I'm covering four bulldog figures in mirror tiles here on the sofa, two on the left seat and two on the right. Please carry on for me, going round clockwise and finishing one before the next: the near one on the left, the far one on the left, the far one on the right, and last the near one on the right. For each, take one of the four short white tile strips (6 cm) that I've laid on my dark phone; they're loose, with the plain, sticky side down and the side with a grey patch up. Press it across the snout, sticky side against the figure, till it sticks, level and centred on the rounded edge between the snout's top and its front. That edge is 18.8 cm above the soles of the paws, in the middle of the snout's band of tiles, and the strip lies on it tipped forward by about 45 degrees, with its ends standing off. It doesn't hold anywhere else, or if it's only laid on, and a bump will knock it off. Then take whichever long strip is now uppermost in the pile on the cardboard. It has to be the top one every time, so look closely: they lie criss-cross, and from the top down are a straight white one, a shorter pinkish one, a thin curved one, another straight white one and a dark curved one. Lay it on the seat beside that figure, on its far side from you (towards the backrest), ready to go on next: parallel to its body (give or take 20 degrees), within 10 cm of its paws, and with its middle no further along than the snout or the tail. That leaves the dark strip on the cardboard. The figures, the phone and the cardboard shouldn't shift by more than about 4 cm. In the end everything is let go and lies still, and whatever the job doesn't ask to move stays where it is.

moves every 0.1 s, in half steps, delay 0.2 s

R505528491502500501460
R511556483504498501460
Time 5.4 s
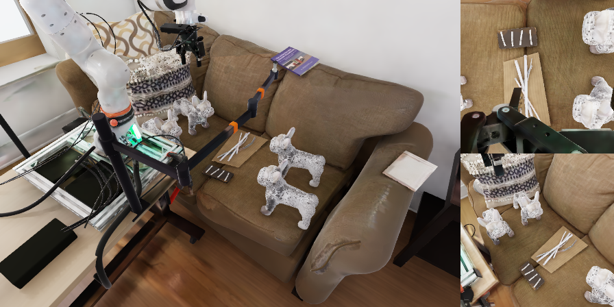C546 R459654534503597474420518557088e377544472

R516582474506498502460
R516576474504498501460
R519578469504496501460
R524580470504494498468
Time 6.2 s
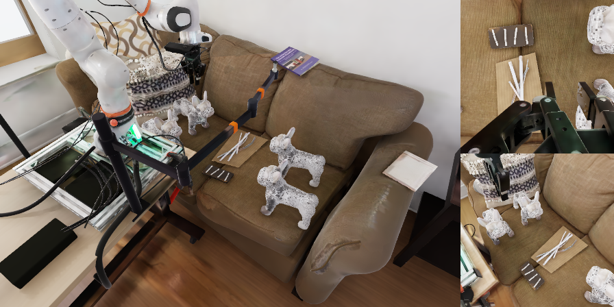C546 R461672529501598479420514558027e383543477

R523588468506494499500
R521574471504494501500
R521576471503494500500
R524580470503494500500
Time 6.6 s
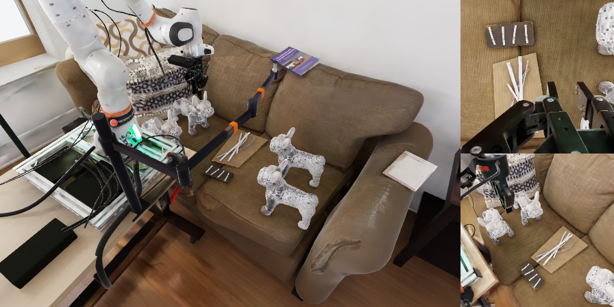C546 R463684525501598482419512557025e390543482

R523588468506494499500
R521576471504494501500
R521580468503494500500
R522582469506494499500
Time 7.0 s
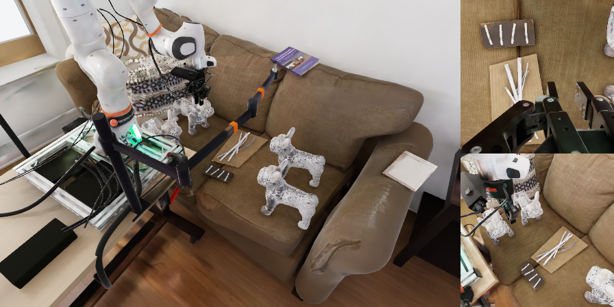C546 R465695522501599484418510557025e398544489

R525590469506494499500
R520576472504496501500
R520580472504496501500
R523582475504496501500
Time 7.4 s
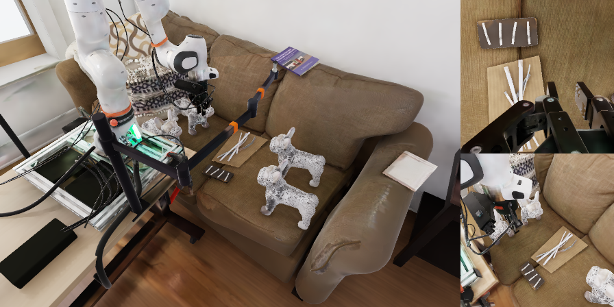C546 R467706517501599486417508555025e409547496

R528590474507496501500
R526578480
R528582478504496501500
R529586480504496501500
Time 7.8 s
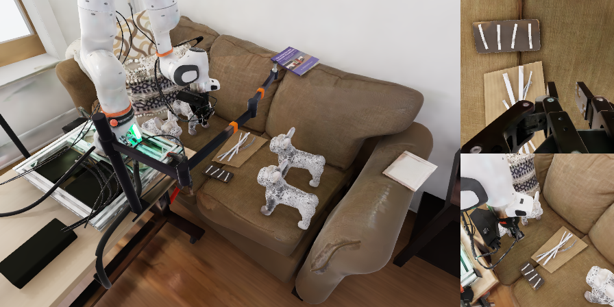C546 R469717513500599489417507555025e420553502

R529594480507496501500
R525582484507498501500
R525586482507498501500
R526590480507496501500
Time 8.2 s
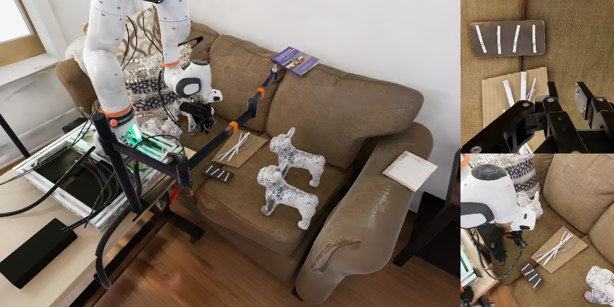C546 R471729509500600491416505554025e433561505

R528592481507496501500
R525580484507496501500
R523576488507496501500
R522566492506496499500
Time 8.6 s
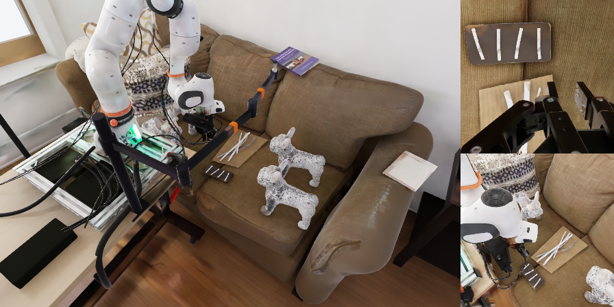C546 R473740505499600493416503554025e444571505

R521558493506496499500
R519550495506494499500
R517540498506494499500
R517534498507496498500
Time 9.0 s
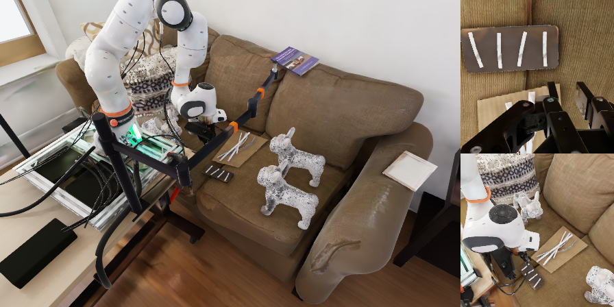C546 R475749503498600494416501554025e451580503

R514528498507496498500
R513524500506496499500
R513522500506496499500
R513522500504496498500
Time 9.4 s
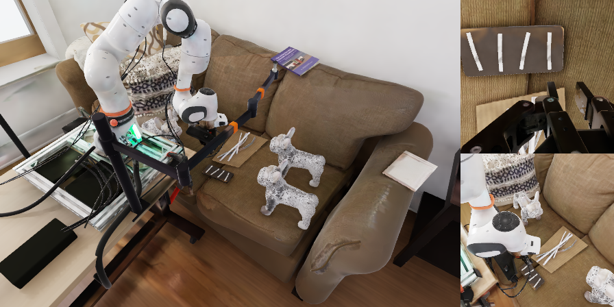C546 R476754502498600496415501553025e455585502

R512518502504496498500
R507514503504496498500
R507508503504496498500
R507504503504496498500
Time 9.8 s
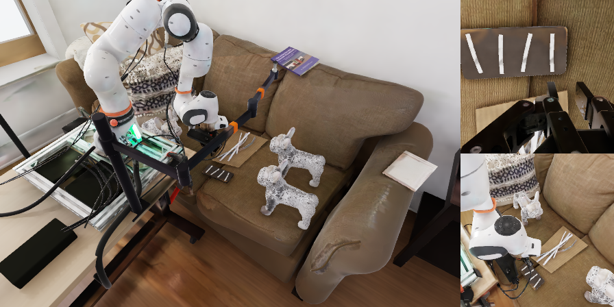C546 R476757501498600496415500553025e456587501

R507502503
R507500503
R506502502
R503502503
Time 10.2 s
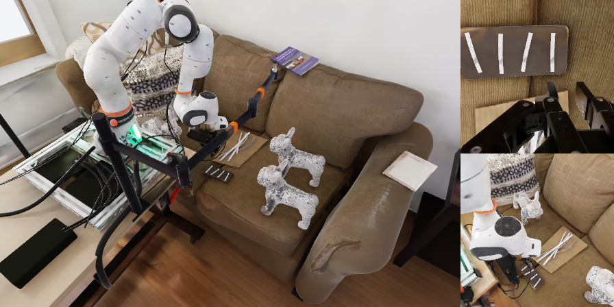C546 R477757501498600497415500553025e457588501

hold
hold
hold
hold
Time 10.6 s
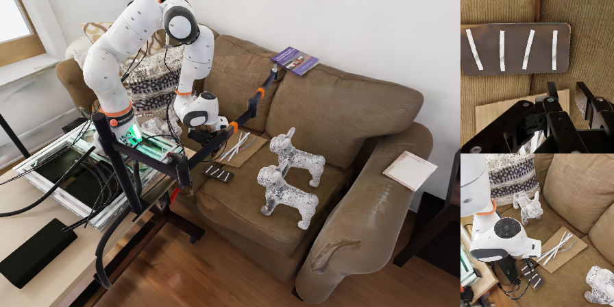C546 R477757501499600498414500552025e457589500

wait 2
R495526491497500497500
R491548485493500497500
R489564478489500494500
R492556481489500494500
R497552482489502494500
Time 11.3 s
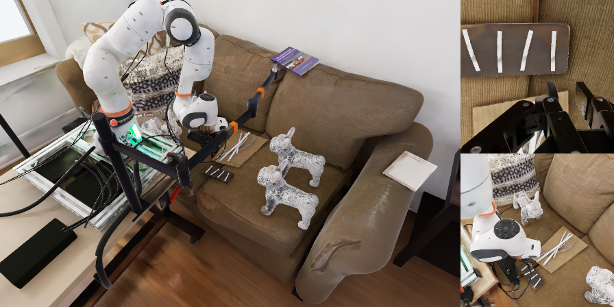C546 R476760501499600498414500551025e458591501

R501544483489504494500
R504538483489504494500
R507532482492504494500
R505526484492504494500
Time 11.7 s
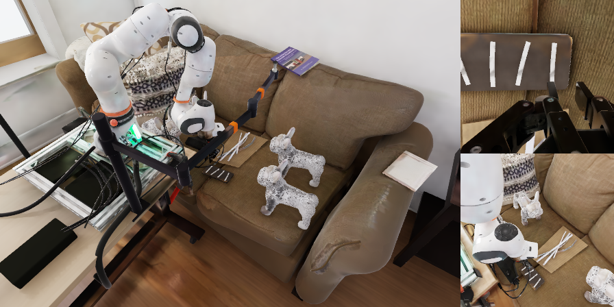C546 R474768499501600495413503549025e460600506

R505522484492506494500
R505520484491506495500
R504520485491506495500
R506518487492506494500
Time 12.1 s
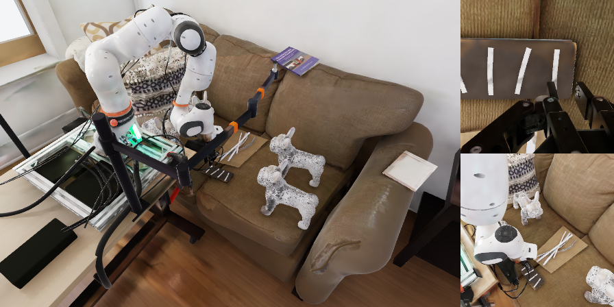C546 R473772498502600493413505549025e461605509

R506512487494506495500
R507508488494504495500
R507502488495504496500
R509500489495506496500
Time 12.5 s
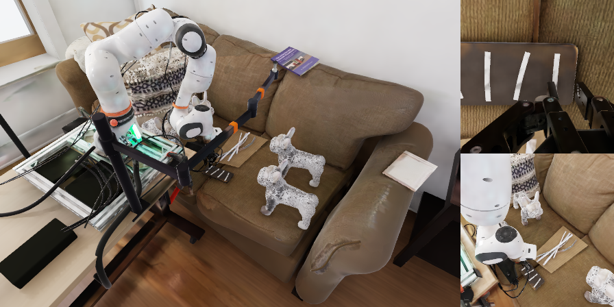C546 R473774498503600492413506549025e461608511

R509498489494506498500
R508498491494506498500
R505498491494504498500
R501498496
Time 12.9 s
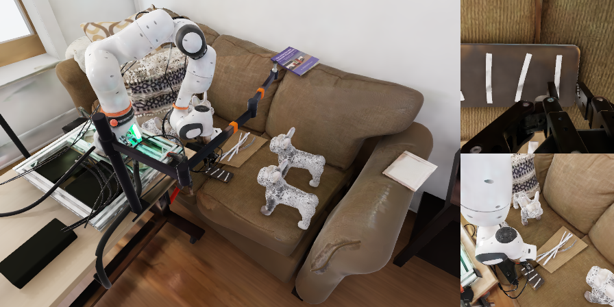C546 R474775497503600492413507550025e461609512

hold
hold
R497500497
R498500496
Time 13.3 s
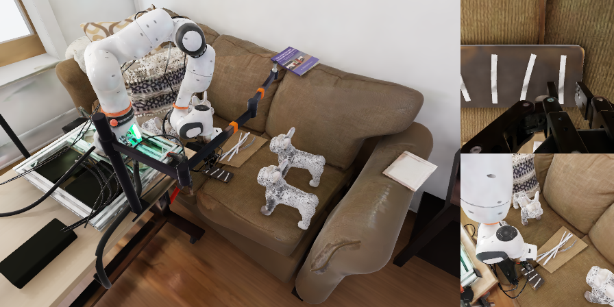C546 R474775497505599490414509550025e460609514

R498500496
hold
hold
hold
